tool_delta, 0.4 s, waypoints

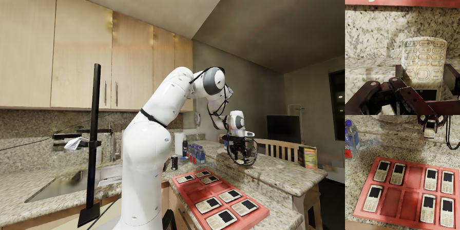R 476 287 695, 3 100 -2, -41 3 91, 55. Camera 467, 0 -5 100, 100 1 0

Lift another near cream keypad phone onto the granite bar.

R410478525497503498485
